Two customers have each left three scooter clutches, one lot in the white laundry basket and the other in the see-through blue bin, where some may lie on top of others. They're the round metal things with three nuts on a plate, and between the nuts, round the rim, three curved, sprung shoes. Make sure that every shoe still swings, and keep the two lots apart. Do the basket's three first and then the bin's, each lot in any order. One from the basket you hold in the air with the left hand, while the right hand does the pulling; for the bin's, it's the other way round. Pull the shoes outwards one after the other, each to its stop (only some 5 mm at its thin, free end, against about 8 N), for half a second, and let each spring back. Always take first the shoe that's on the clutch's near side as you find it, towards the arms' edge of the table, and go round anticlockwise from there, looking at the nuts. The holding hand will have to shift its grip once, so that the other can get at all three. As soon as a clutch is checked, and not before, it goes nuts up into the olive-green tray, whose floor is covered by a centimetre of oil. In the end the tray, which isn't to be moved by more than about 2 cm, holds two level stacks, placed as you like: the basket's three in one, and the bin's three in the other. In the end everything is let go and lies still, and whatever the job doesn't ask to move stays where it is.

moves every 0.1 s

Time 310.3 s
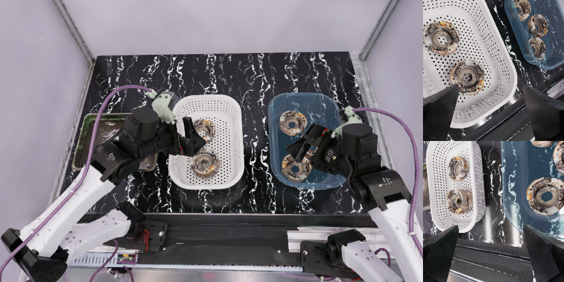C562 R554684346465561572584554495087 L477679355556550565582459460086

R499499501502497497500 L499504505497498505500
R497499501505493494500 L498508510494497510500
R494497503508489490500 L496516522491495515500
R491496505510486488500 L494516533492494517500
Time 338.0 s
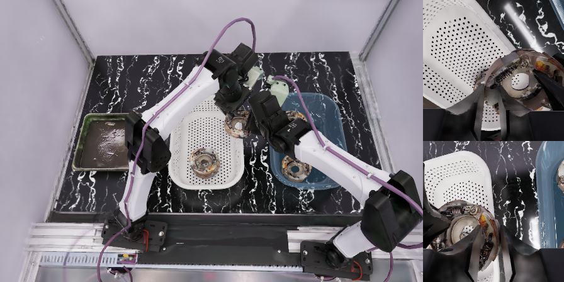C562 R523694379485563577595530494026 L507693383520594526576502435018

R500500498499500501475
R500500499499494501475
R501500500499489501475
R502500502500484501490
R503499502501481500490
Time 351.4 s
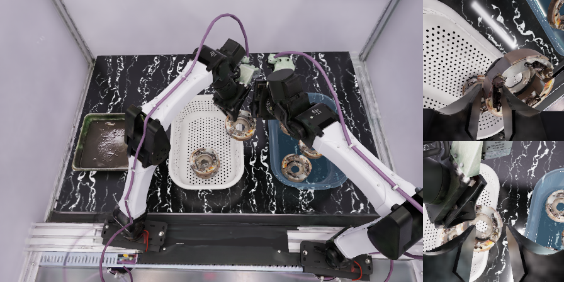C562 R525674380471558577596521520041 L508697385538592507570476432026

R492545487485489494500 L500486490494502494490
R492545487485490494500 L501486490494501494490
R494543488486491494500 L501487490494501494490
R495537490487493495500 L502490491495501496490
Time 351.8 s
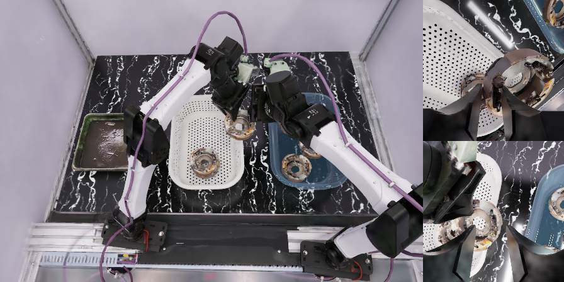C562 R524679379469563571595519525041 L508695384540592504569473433026

R497528491490495496500 L503493492496501497490
R499514494494497498500 L503495494498501498490
R500503496 L502499496
R500498499 L501501498
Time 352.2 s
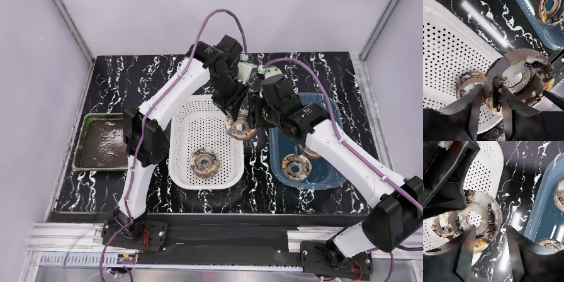C562 R523686377468569565594518527041 L508693383542591501568469433026

R501497501
R501497501
R501497502
R500497501
R500497501
R500497501
R500497501
R500497501
R500497501
R500497501
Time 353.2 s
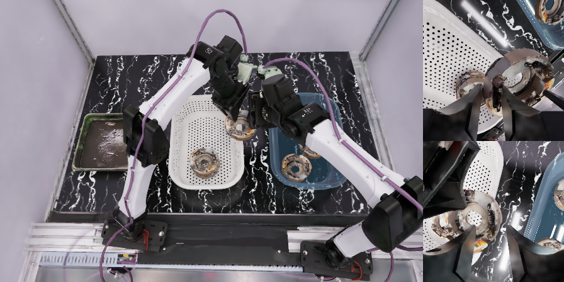C562 R523686377468569565594518527041 L508694383542591501568469433026

R500497501
R500497501
R500497501
R500497501
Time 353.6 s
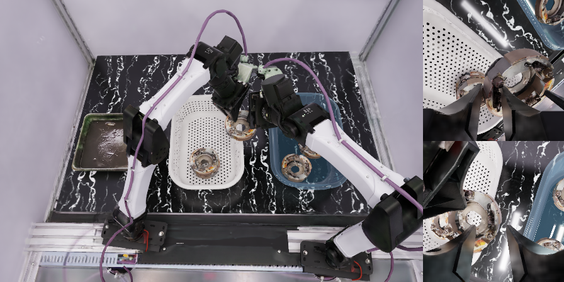C562 R524686377468569565595518527041 L508694383542591501568469433026

R500497501
R499497501
R499501504
R499505507500500500500
R498509509
R497514510
R496517510
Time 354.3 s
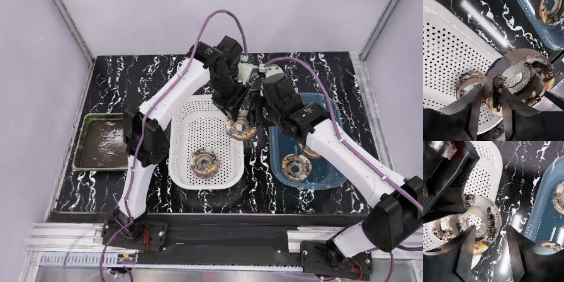C562 R523685378468567567595519527041 L508694383542591501568469433026

R496521510
R497522508497500499500
R497521507497500499500
R497520507
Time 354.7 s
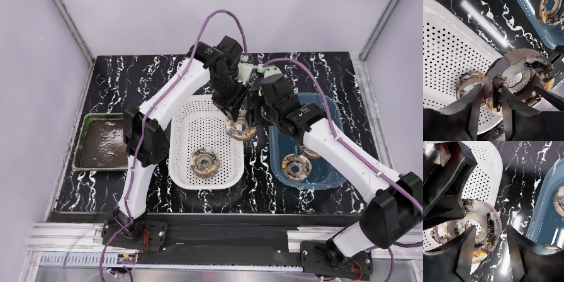C562 R523687380468567567595519527041 L508694383542591501568469433026

R496521507
R497520506497499499500
R498518504497499498500
R499516503497499499500
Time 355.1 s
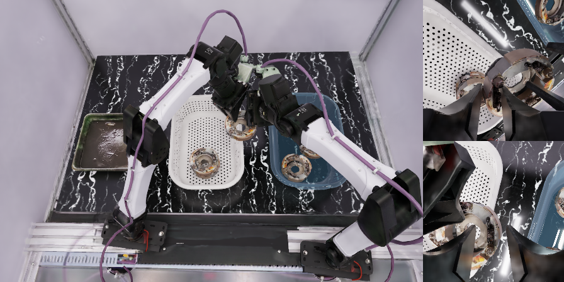C562 R522689381468567567595519526041 L508694383542591501568469433026

R499514502
R499514502
R499514502497499499500
R498513501497499499500
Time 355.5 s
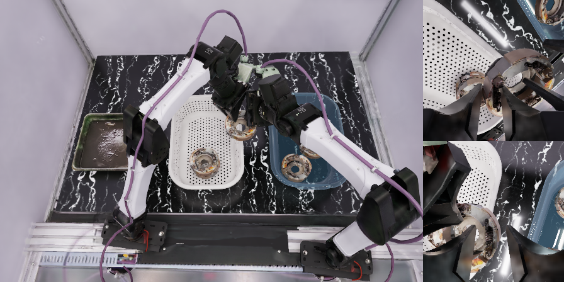C562 R522690382469568566595519526041 L508694383542591501568469433026

R498510500
R498504499
hold
R499498500
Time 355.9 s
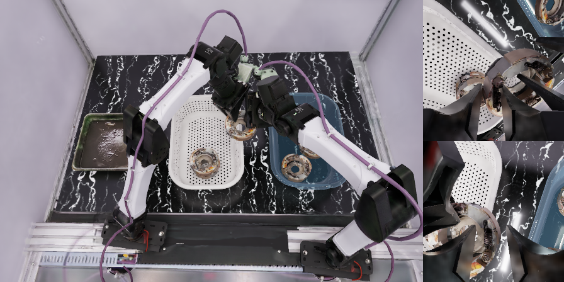C562 R522693382468569565595519526041 L508694383542591501568469433026

hold
hold
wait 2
R501499499500500500460
R501500499500499500460
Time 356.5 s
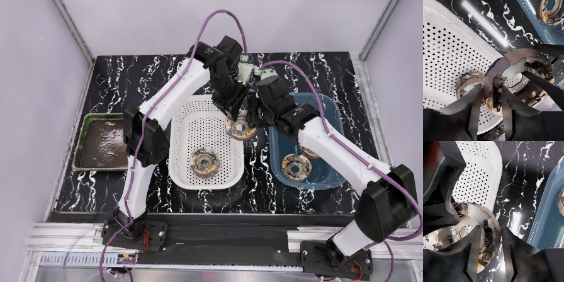C562 R522693382468570564595518527025 L508694383542591502568470433026

R501500499500499500473
R501499500500500501479
R501499502500495501479
R501499504500490501479
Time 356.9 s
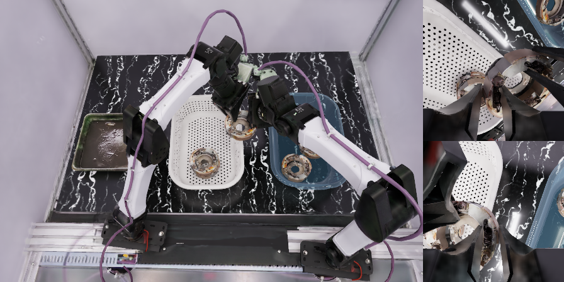C562 R522693382467570564594518529022 L508694383542591502568470433026

R502499507500485500490
R502499508500482500490
R501499507500486500490
R501498505500489499490
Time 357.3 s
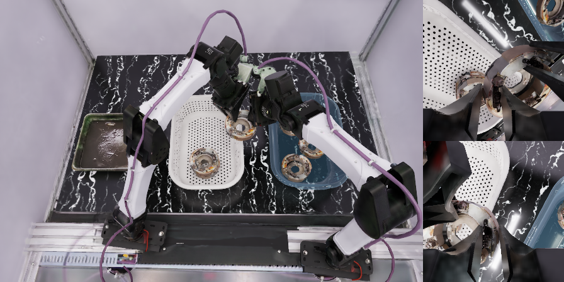C562 R522693383458569559589519542022 L508694383542591502569470434026

R500497504499491499490
R501497503500493499490
R501497503499495499490 L500499498
R501497501500496499490 L500499498
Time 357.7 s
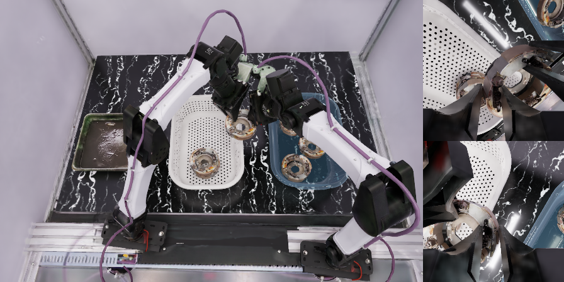C562 R522693384456569557587519545022 L508694383541591503569470434026

R501497501500496499490 L500499498
R501497501500497499490 L500499498
R501497501500497499490 L500499497
R502497501 L500499497
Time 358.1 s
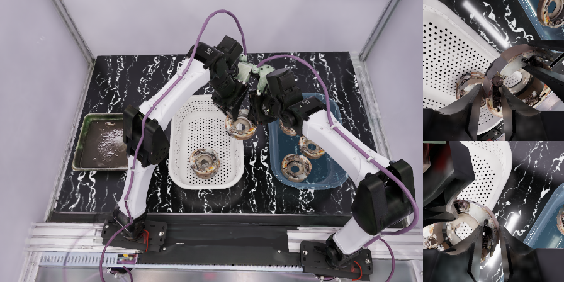C562 R522693384455570556586519547022 L508694383541591503569470434026

R502497501 L500499497
R501497501 L500499498
R501497501
R501497501
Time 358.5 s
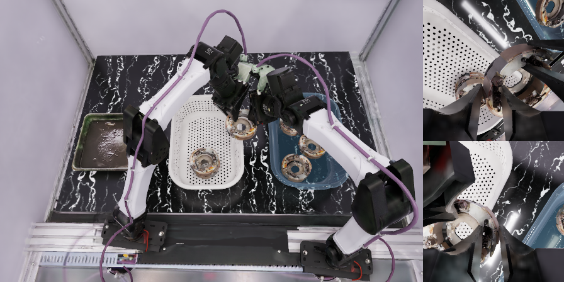C562 R522693384455570555586518548022 L508694383542591502569470434026

R500497501
R500497501
R500498499501507500490
R500498497501513501490
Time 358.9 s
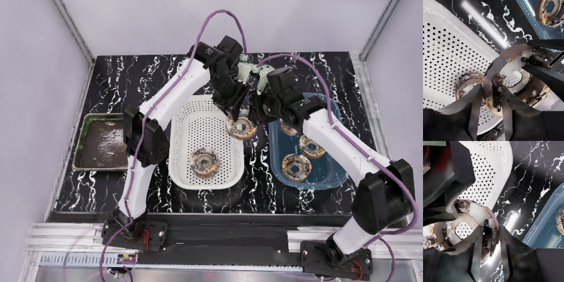C562 R522693384455570555586518547022 L508694383542591502568470434026

R500498494501520501519
R499498492500525502519
R504494491500523502518
R507492492501518502500 L501499500498495500490
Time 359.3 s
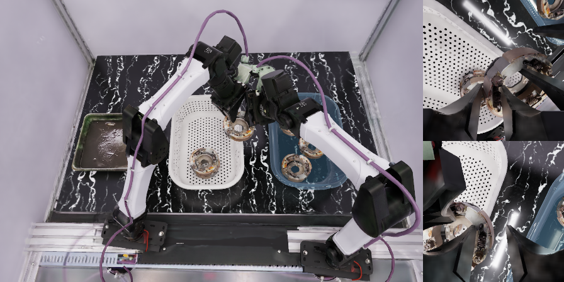C562 R522692383462570560591518537041 L507694382542591500564471429026

R512484487502511501500 L502500502498493499490
R516477483504507500500 L502500502498493499490
R516478476507500497500 L493500504499488500490
R513483472510493494500 L485501505499485500490
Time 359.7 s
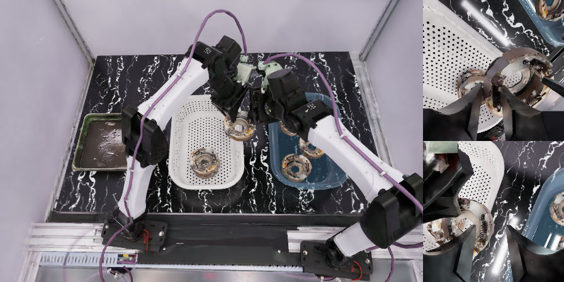C562 R525684380462566565591516538041 L507693381542591501567469432026

R512493468511490492500 L471502507500483500490
R508499466510488491500 L460502513501482500490
R503500472509490493500 L463503517503483500490
R499497477509490495500 L463505519503485500490
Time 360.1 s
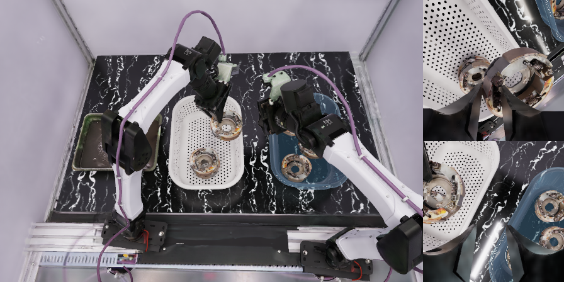C562 R530681372461563567587503548041 L495691381542590505576468443026

R496497478509490496500 L464508518503487500490
R496499476508490496500 L459510518503488501490
R495500480506492498500 L469511515502491501490
R495499480506492498500 L467509516503491501490
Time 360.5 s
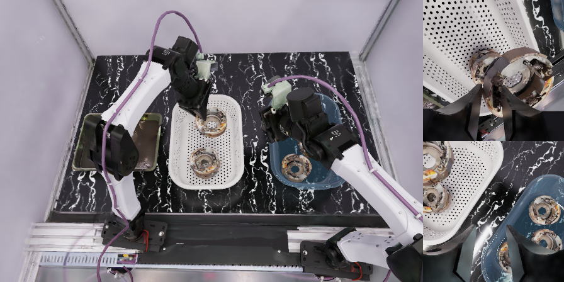C562 R531678367457559568582494557041 L483691383542590511582468453026

R495500480506492498500 L466509516503492501490
R496502477506491497500 L459510514502492501490
R495502480505493499500 L467510513502494502490
R495502482505493499500 L465510513502494501490
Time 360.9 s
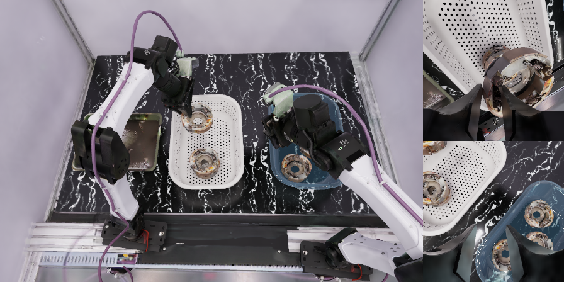C562 R532675362453556568576486563041 L471690386540590517586468461026

R494504483505493498500 L465511511501495501490
R494505482506491497500 L459512510500494501490
R493505485504493498500 L466512510500495501490
R494505488504494499500 L464513509500494501490
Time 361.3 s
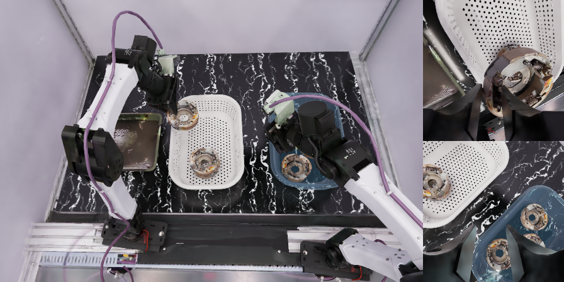C562 R532674359450554568570479568041 L460690388539590521589469468026

R493506490503494499500 L464515507499495501490
R493508490503494499500 L459517507499494501490
R493508491502495500500 L468515508499496500490
R493507493501497501500 L466520508499495501490
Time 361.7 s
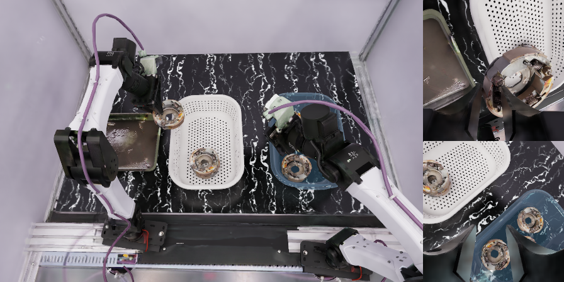C562 R532674358448553567565474571041 L448691389537590525592469475026

R493507494 L467524508499496500490
R493508495 L462529507498495500490
R494508495499501503500 L469526508499496500490
R494508495499501503500 L468528510500496500490
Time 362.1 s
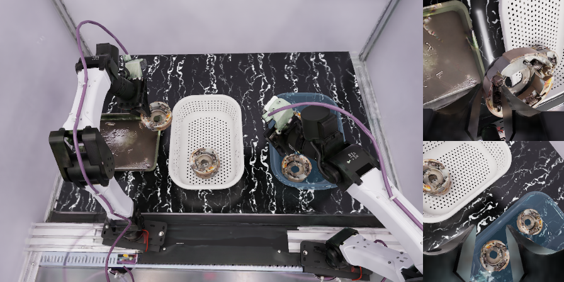C562 R532675357447553566563473573041 L437695390535590527593469482026

R495507496499502503500 L469532510500496500490
R496502498499502503500 L465537509499495500490
R498499501499503503500 L471533508498496500490
R501499501499502502500 L470536509499495500490
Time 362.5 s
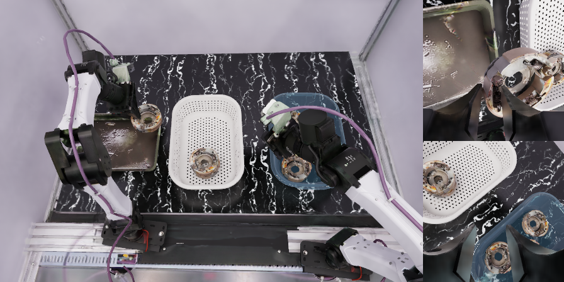C562 R530676356445552566564475573041 L428700391533589531594470487026

L471541510498495499490
L470549509497493499490
R502501501 L474545507496494499490
L478546508496494499490
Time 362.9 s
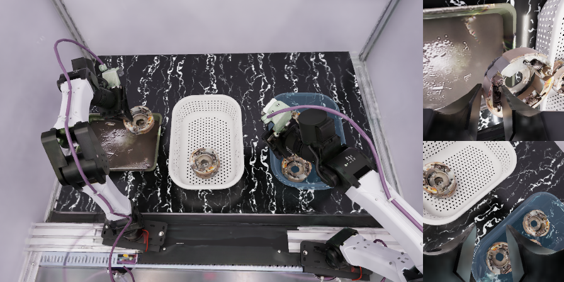C562 R530676356445552566565476573041 L420706392530589535595470494026

L483545508496495499490
L486545506496495499490
L487543505495495498490
L488540504495495498490
